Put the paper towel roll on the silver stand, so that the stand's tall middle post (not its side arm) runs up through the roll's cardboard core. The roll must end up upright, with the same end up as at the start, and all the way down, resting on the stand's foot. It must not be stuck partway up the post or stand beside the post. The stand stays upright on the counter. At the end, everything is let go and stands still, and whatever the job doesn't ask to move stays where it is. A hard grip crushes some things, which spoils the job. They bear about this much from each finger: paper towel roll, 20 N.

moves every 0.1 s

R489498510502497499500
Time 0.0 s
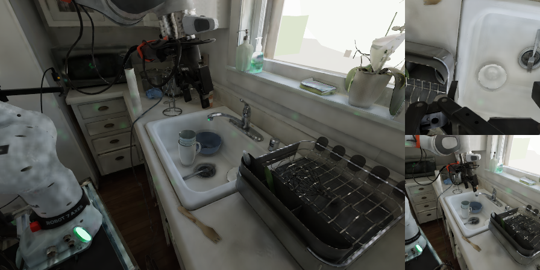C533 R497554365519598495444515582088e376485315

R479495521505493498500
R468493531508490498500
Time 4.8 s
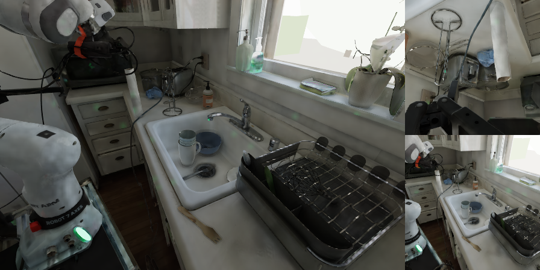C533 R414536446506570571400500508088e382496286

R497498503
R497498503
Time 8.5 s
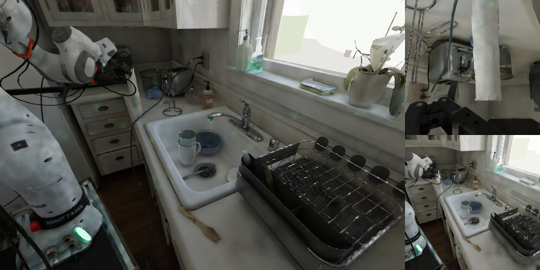C533 R399560485514557581401501517088e380482335

R500498502
R501499501
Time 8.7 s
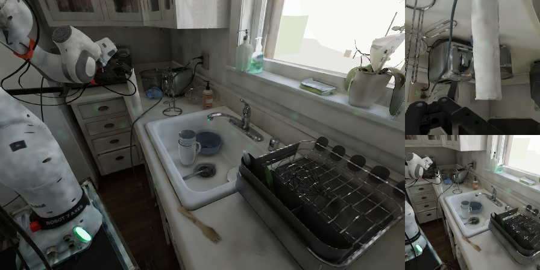C533 R399560486514557581401501517088e380482336

hold
hold
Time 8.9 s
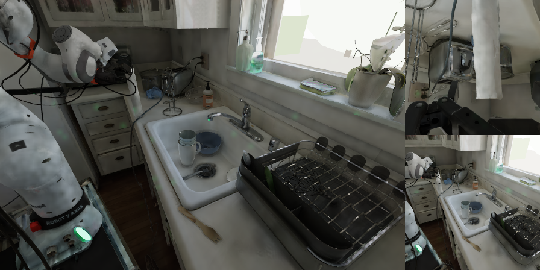C533 R399560486514557581401500517088e380482336

hold
hold
R502505513
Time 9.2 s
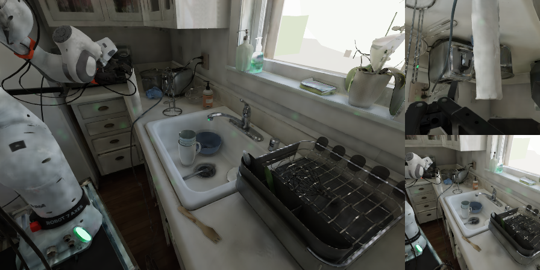C533 R399560486515557581402501517088e380482336

R505509527
R508511538
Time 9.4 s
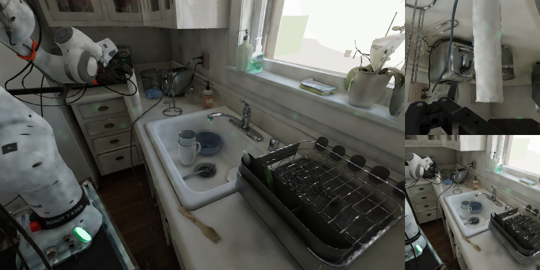C533 R399561488515557580402502518088e379483338

R510510544
R509504543501499503500
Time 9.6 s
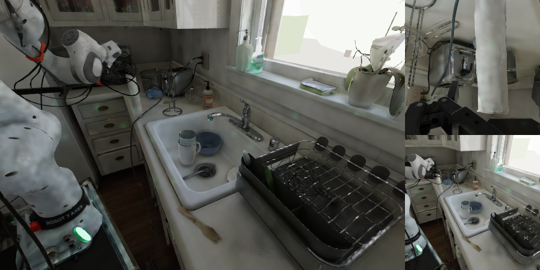C533 R401565494516559579402503518088e379484346

R507498539502499503500
R503493528503499503460
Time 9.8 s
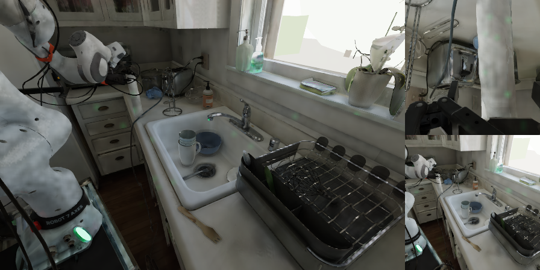C533 R403566500515559579402502518087e382485352

R500491517503499502460
R497491509503499501460
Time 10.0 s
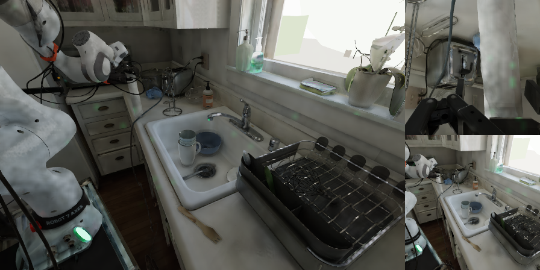C533 R404566502515559579402501517070e383485354

R496492505502499501469
R497492503502500500479
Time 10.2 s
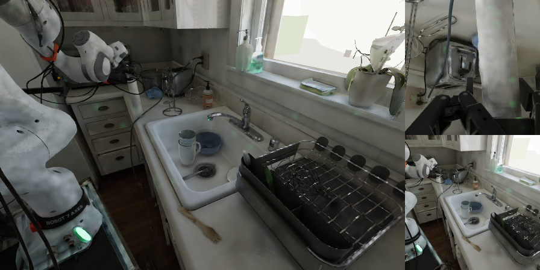C533 R403566502514559580401501517050e383485354

R498492503502500500489
R498493502
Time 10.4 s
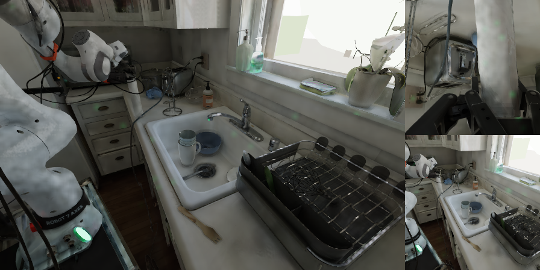C533 R403565503514558580401501517044e383485354

R499495501
R499497500
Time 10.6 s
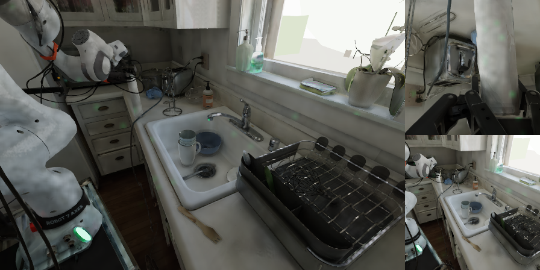C533 R403564503514558580401501517044e383485354

hold
hold
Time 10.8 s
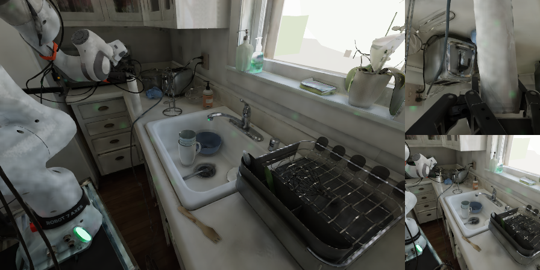C533 R402564503514558581401500517044e383485354

hold
hold
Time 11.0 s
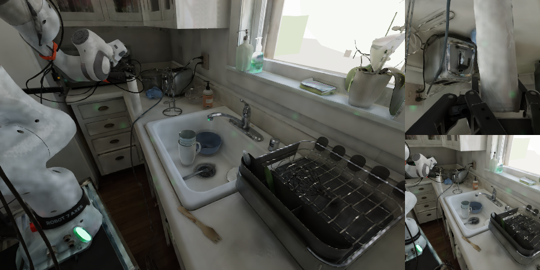C533 R402563503514558581401500517044e383485353

hold
R501506499
